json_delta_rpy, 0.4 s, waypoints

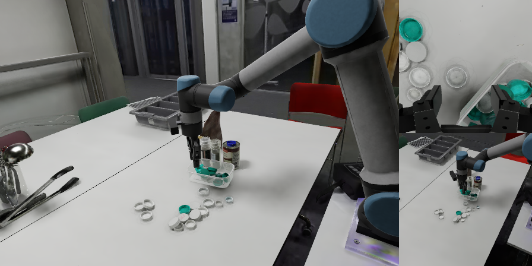R 595 117 142, -1 0 -100, 76 -65 -1, 52. Camera 69 754 617, 56 -72 -41, -80 -59 -6

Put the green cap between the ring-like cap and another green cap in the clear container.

{"arm": {"position": {"x": -15.1, "y": 113.6, "z": -63.5}, "rotation": {"roll": -0.1, "pitch": -0.3, "yaw": 21.0}}}
